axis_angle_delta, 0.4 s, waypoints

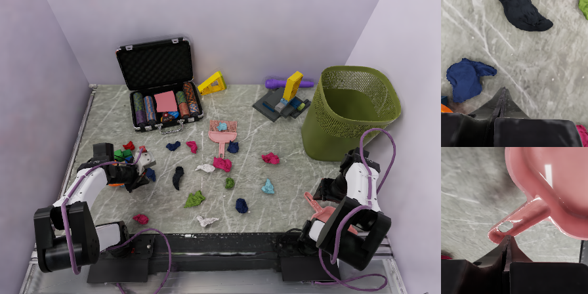R 148 -357 72, -2 -1 -100, -96 28 1, 0. L 220 244 62, 34 -65 -68, -87 -49 3, 0. Camera -180 9 947, 52 -3 -85, -2 -100 3

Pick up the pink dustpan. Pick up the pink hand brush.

right position: 0.1 -0.1 0.4; rotation: -0.64 -0.75 -0.14 1.1
left position: 0.1 -0.4 0.4; rotation: -0.85 -0.52 0.12 1.2
